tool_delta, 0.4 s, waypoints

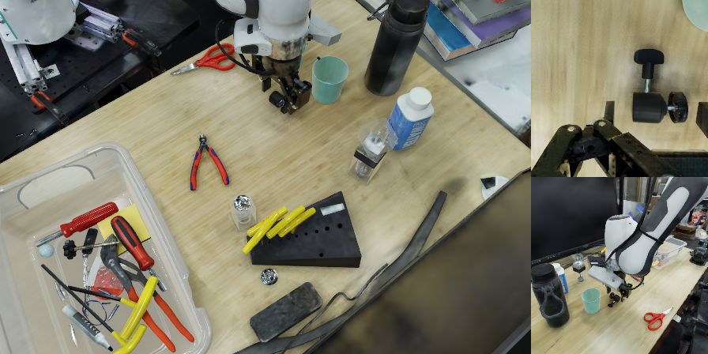R 34 798 586, -1 100 0, 69 0 -72, 75. Camera 823, 1 89 45, 100 -1 0

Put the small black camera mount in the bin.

R503504506500501500501
